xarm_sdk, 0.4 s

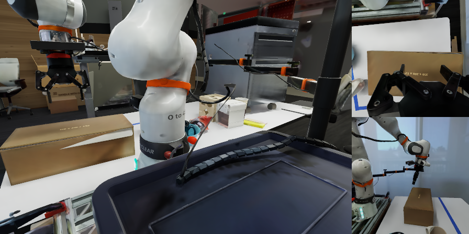R 329 177 237, -26 3 -97, 10 100 0, 89. Camera -372 213 376, 79 -54 -31, -56 -83 0
arm.set_servo_cartesian([328.8, 176.9, 236.8, 179.9, -15.2, 174.4])
arm.set_gripper_position(850)

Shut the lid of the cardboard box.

arm.set_servo_cartesian([326.1, 175.7, 239.8, 180.1, -14.9, 174.2])
